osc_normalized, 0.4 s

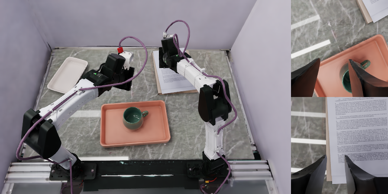R 520 -130 159, 75 5 -66, 7 -100 1, 35. L 355 76 217, 67 -30 -68, -37 -93 5, 55. Camera -190 6 966, 52 -3 -85, -2 -100 2

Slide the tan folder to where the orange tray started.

[-0.071, -0.062, 0.125, 0.001, -0.003, -0.003, 0.19, 0.007, -0.003, -0.004, -0.002, 0.000, 0.005, -0.25]
